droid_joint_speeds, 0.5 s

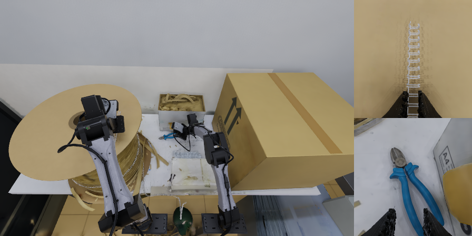R joints 14 143 105 -21 -39 -59, 525 50 72, 24 70 -67, 97 -18 15, 28. L joints 25 85 112 -76 11 13, 325 308 445, 66 10 -74, 14 -99 -1, 12. Camera -72 57 959, 64 -2 -76, 0 -100 2

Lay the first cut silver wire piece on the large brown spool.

[0.03, 0.07, 0.04, 0.05, 0.02, 0.04, 0.72, -0.01, 0.01, 0.02, -0.02, -0.01, -0.01, 0.46]
